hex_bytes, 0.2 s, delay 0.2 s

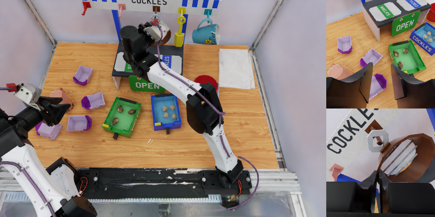R -61 562 649, 33 3 94, 71 65 -27, 4. L -333 595 326, 51 21 84, 86 1 -52, 35. Camera 855, 1 89 46, 100 -2 0

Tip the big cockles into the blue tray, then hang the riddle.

7CF82181E800800800FFF80080080080080080093B
